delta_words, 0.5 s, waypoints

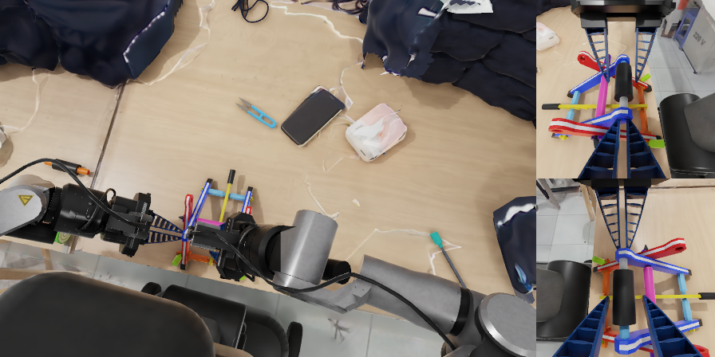R -105 793 47, -59 80 12, 20 -1 98, 41. L -187 795 62, 83 52 -17, -20 0 -98, 7. Camera 911, 0 98 22, 100 0 0

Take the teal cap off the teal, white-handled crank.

R left 2 up 20 near 2 tipaway 0 open 1 L left 11 up 14 away 2 tipaway 0 close 1
